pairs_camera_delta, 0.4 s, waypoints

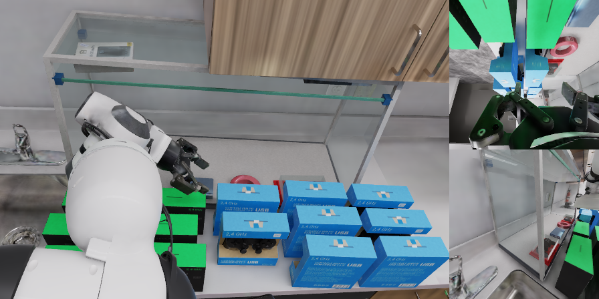R -48 74 893, 70 49 52, -3 -71 70, 74. Camera 923, 10 -70 -71

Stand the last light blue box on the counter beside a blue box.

position x=-1 y=-3 z=-5 rotation rx=-0.1 ry=+0.2 rz=-0.3 grip=-1
